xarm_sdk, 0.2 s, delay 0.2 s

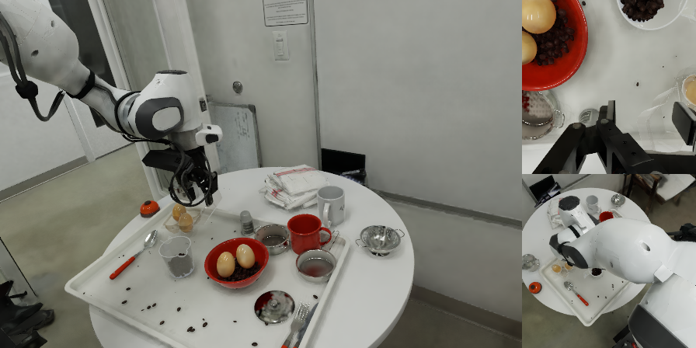R 655 74 168, -1 3 -100, -5 100 3, 54. Camera 154 -534 620, 70 54 -46, 55 -82 -13
arm.set_servo_cartesian([655.1, 74.0, 168.3, 178.2, -0.2, -177.4])
arm.set_gripper_position(540)

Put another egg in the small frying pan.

arm.set_servo_cartesian([672.7, 141.5, 161.7, 179.8, -0.3, -163.5])
arm.set_gripper_position(538)
